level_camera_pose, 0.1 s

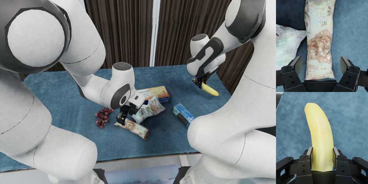R 399 660 737, 34 94 3, -79 30 -54, 31. L -56 675 492, 1 100 1, -50 1 -87, 64. Camera 749, 0 70 71, 100 0 0
R600665434534594503421530446031 L486669373501600501450501413064

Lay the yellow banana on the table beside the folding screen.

R599671437535594506421532447012 L487673373500600500450500413064
